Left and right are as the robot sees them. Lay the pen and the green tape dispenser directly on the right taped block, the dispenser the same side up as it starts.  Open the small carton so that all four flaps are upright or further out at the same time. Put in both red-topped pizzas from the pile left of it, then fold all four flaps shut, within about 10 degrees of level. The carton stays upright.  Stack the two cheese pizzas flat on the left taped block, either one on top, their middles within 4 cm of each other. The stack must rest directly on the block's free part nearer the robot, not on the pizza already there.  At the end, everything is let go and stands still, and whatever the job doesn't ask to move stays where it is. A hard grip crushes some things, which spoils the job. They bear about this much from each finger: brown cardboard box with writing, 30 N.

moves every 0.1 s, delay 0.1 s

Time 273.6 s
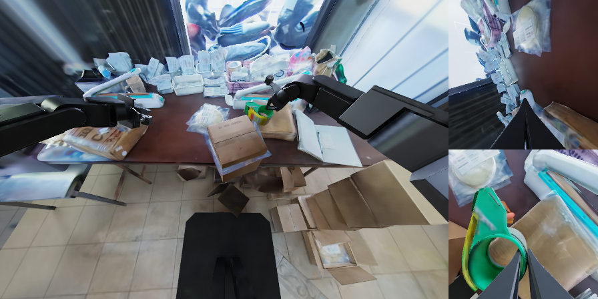C560 R549613371468588535572499570011e601550289 L421594348532564570472577443000e367528258

R525504496499513500490
R519505495499510501490
R514508496499507501490
R511512496498506500490
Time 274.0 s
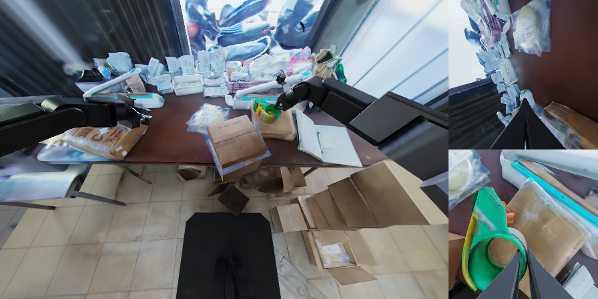C560 R560613371474588540584499555011e605551284 L421594348532564570472577443000e367528258

R510513496498505500490
R508512496499504500490
R507513496
R505514496
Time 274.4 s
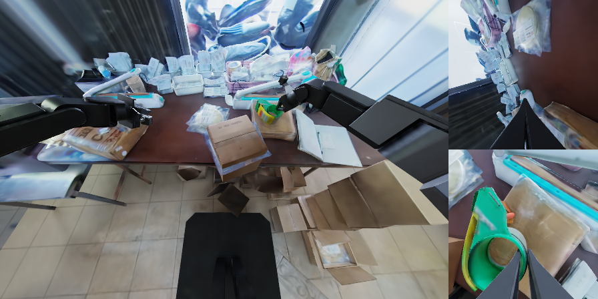C560 R561615371476588542586500551010e606552283 L421594348532564570472577443000e367528258

R505515496
R504516496
R504518496
R504517495498500498490
